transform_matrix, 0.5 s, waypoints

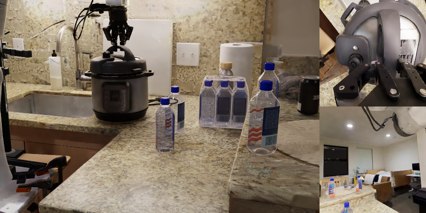R 261 581 169, -2 -2 -100, 65 76 -3, 30. Camera 662 -967 377, -14 95 -28, 99 15 0
matrix: -0.756 0.654 -0.021 0.261 0.655 0.755 -0.024 0.581 0.000 -0.032 -1.000 0.169; gripper: 0.030

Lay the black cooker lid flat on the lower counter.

matrix: -0.756 0.655 -0.018 0.259 0.655 0.755 -0.019 0.584 0.001 -0.026 -1.000 0.173; gripper: 0.000
